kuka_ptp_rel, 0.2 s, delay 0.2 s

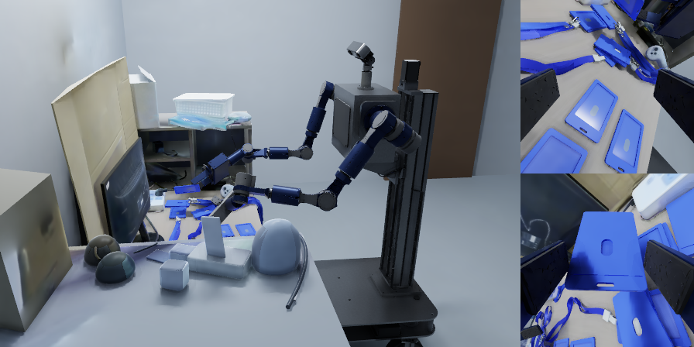R joints -71 98 97 -72 41 40 -4, 697 -141 122, 81 44 -39, 0 -67 -74, 67. L joints -127 -84 112 -61 -72 65 31, 603 134 119, 24 -83 -50, -68 -51 53, 85. Camera 614 1772 869, -10 -93 -34, -99 11 0

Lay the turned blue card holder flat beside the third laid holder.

R: PTP_REL {A1 -2.55, A2 1.83, A3 1.00, A4 0.52, A5 11.84, A6 0.23, A7 -2.94}
R: GRIP(55.6)
L: PTP_REL {A1 3.66, A2 -2.72, A3 -1.28, A4 -4.70, A5 2.27, A6 -4.98, A7 -10.77}
L: GRIP(85.8)
